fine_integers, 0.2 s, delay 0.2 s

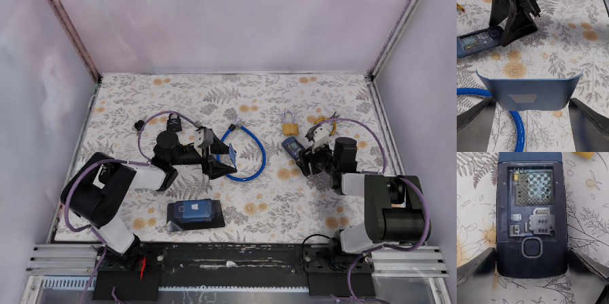R 333 -246 39, 73 46 -51, 55 -84 4, 57. L 256 1 162, 5 -100 -1, -99 -5 8, 58. Camera -176 -5 950, 50 2 -86, 1 -100 -2
33336,-24567,3915,-24198,-7503,-13871,5726,25633,143,16168,12944,-11275,11818,5791

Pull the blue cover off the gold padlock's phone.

32726,-23879,2185,-23851,-7558,-13650,1602,25453,441,17185,12352,-11950,11944,1732
